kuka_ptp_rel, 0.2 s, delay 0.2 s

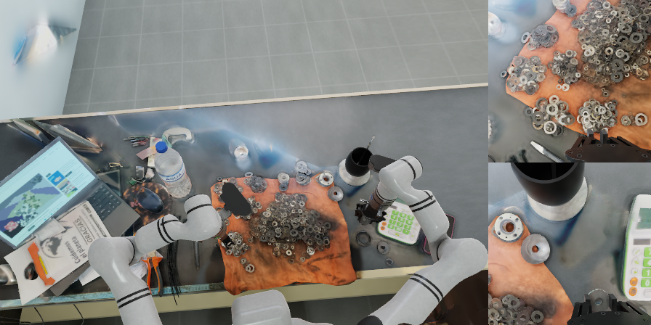R joints 48 51 -107 -74 -90 -106 229, 340 -361 54, 0 0 -100, -46 -89 0, 31. L joints -85 -72 115 92 86 103 -196, 325 79 89, 13 -9 -99, -86 -50 -7, 15. Camera 9 32 1128, 47 -3 -88, -12 -99 -2

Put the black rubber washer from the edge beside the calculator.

R: PTP_REL {A1 -5.01, A2 -2.52, A3 2.27, A4 -2.83, A5 1.51, A6 0.85, A7 0.72}
R: GRIP(21.0)
L: GRIP(15.8)
